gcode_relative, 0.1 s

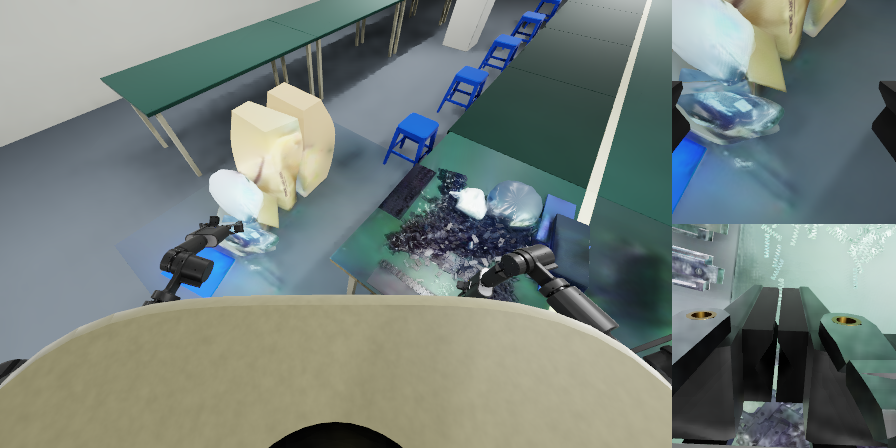R 353 -484 42, 0 -7 -100, 88 -47 3, 1. L 608 416 186, 75 2 -66, 1 -100 -3, 78. Base. Camera 120 0 935, 54 0 -84, 0 -100 0

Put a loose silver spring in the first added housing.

T1 G91 G1 X0.3 Y0.3 Z0.3 A0.4 B-0.9 C-11.5 S0.0
